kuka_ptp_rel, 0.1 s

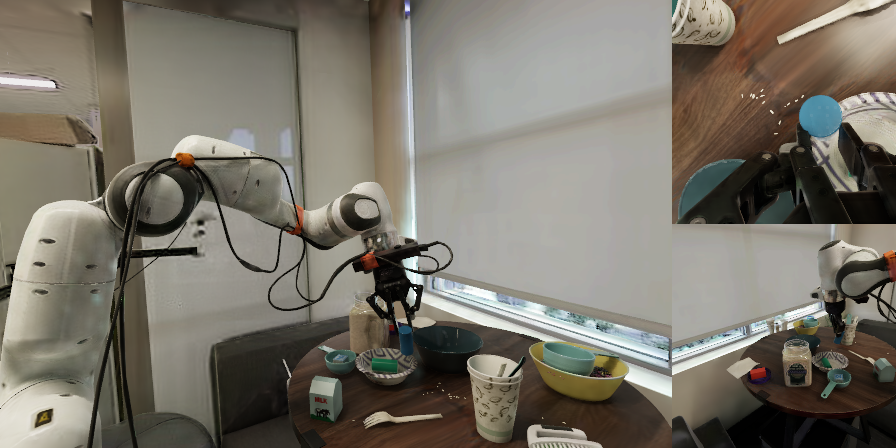R joints 15 11 -7 -98 -20 108 -33, 623 15 137, 6 -32 -94, -74 62 -26, 28. Camera 167 -568 416, 45 89 -5, 89 -45 -4

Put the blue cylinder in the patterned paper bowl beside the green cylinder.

PTP_REL {A1 0.74, A2 0.42, A3 0.65, A4 -0.16, A5 -0.98, A6 -0.54, A7 -0.74}
GRIP(0.0)
